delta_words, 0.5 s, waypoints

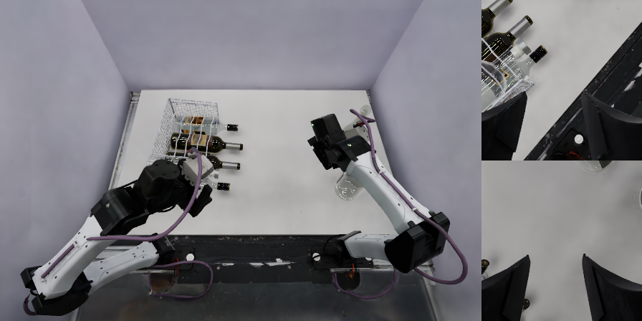R 273 759 473, 29 73 62, 54 40 -74, 59. L -107 686 294, 61 58 54, 66 1 -75, 66. Camera 961, 0 87 49, 100 0 0

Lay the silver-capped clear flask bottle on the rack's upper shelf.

R right 88 up 37 near 80 tipnear 8 cw 1 tipright 17 open 1 L right 0 close 1
